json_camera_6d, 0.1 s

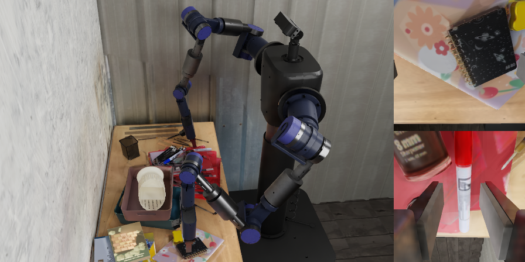R -14 66 2153, 23 79 56, -10 -55 83, 26. L -34 398 1527, -2 81 58, -10 -58 81, 90. Camera 1333, 0 -83 -56
{"right": {"position": [-0.014, 0.066, 2.153], "rotation": [-0.967, 0.250, 0.049, -0.101, -0.555, 0.826], "gripper": 0.026}, "left": {"position": [-0.034, 0.398, 1.527], "rotation": [-0.994, 0.047, -0.095, -0.105, -0.579, 0.809], "gripper": 0.090}}

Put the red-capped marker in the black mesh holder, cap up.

{"right": {"position": [-0.013, 0.066, 2.153], "rotation": [-0.967, 0.250, 0.050, -0.101, -0.555, 0.826], "gripper": 0.026}, "left": {"position": [-0.032, 0.400, 1.528], "rotation": [-0.994, 0.048, -0.095, -0.105, -0.579, 0.809], "gripper": 0.090}}
